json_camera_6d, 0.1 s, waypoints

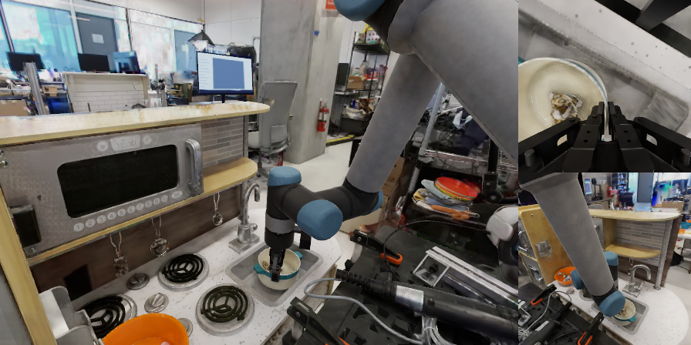R 45 276 684, -4 93 37, -21 35 -91, 5. Camera 572, 5 -93 -37
{"arm": {"position": [0.045, 0.276, 0.684], "rotation": [0.976, 0.118, -0.185, -0.215, 0.348, -0.912], "gripper": 0.005}}

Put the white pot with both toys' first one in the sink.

{"arm": {"position": [0.046, 0.279, 0.685], "rotation": [0.974, 0.120, -0.190, -0.220, 0.347, -0.911], "gripper": 0.000}}
